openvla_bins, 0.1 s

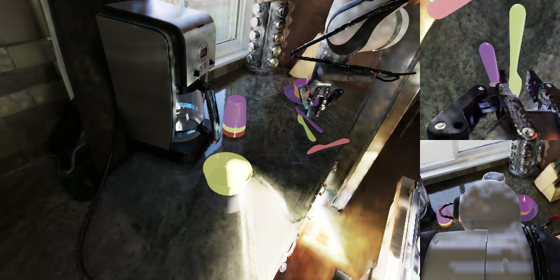R 341 -93 741, -4 80 59, -100 -5 1, 29. Camera 430, 2 -79 -61

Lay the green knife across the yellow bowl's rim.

128 130 129 128 128 129 86
